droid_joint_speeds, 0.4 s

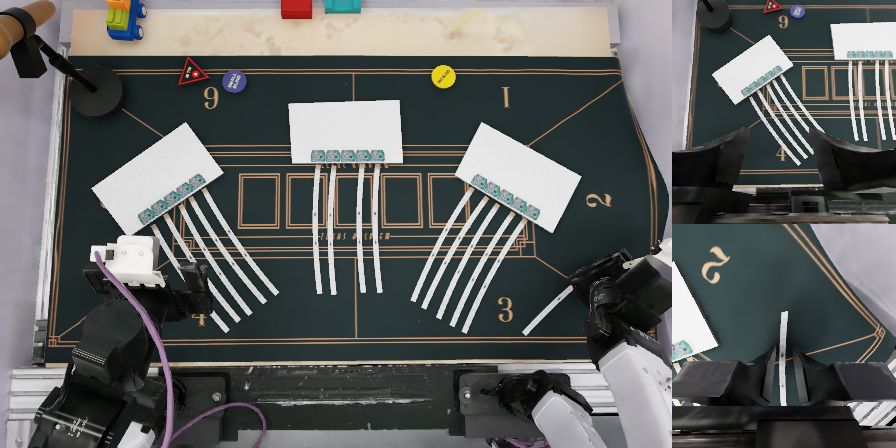R joints -33 70 19 1 12 16, 205 -467 18, 41 -51 -76, -79 -61 -1, 29. L joints -19 35 30 -33 -15 -12, 222 266 151, 79 -1 -62, -1 -100 1, 93. Camera 209 17 813, 12 -1 -99, -1 -100 1

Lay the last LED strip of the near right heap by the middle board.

[0.00, 0.00, 0.01, -0.01, 0.01, 0.00, 0.88, 0.00, 0.00, 0.00, 0.00, 0.00, 0.00, 0.00]
